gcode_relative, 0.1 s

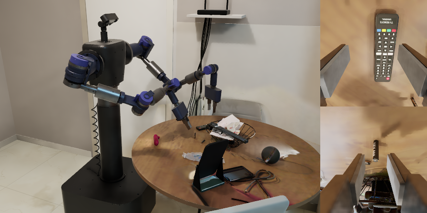R 501 93 78, 53 -3 -85, 1 100 -3, 24. L 601 342 127, 0 0 -100, 72 -69 0, 52. Camera 937 -1678 887, -32 88 -34, 94 34 0

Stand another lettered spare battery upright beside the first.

T1 G91 G1 X11.2 Y-6.2 Z4.4 A4.8 B3.0 C-6.4 S22.0
T2 G91 G1 X0.0 Y0.0 Z0.0 A0.0 B0.0 C0.0 S52.1
